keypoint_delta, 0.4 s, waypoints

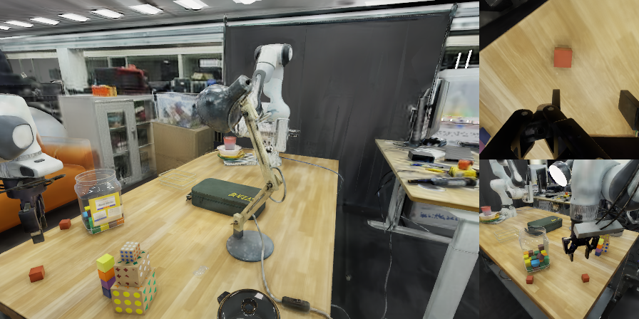R -511 377 528, 0 100 0, -55 0 83, 62. Camera 490, 1 30 95, 100 -2 0

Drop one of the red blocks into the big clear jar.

R496553467493498498505500495
